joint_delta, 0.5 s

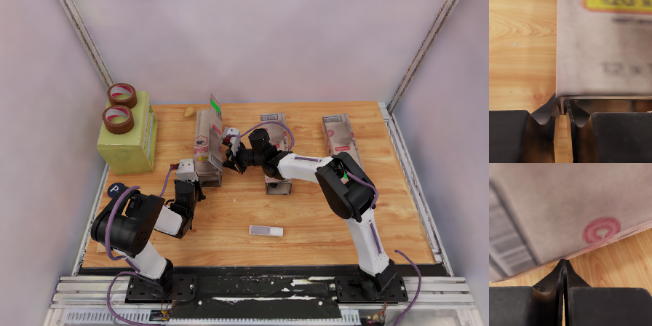R joints 41 128 85 16 -29 -13, 397 135 82, 28 87 -39, 95 -31 -1, 0. L joints -18 92 14 55 -17 -13, 342 235 41, 93 0 -38, 4 -99 11, 7. Camera -177 42 951, 55 2 -83, 1 -100 -2

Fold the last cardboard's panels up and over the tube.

R478469502444465495500 L484523516467446529493
